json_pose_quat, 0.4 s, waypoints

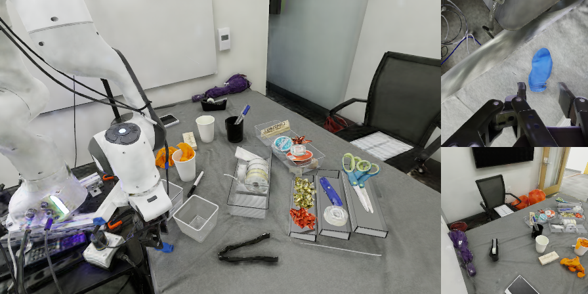R 248 -282 56, 0 -2 -100, 58 82 -1, 40. Camera 256 -729 628, 33 75 -57, 90 -44 -7
{"arm": {"position": [0.248, -0.282, 0.056], "rotation": [0.005, 0.304, 0.953, -0.009], "gripper": 0.040}}

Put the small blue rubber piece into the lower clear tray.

{"arm": {"position": [0.244, -0.273, 0.058], "rotation": [-0.002, 0.313, 0.950, 0.001]}}
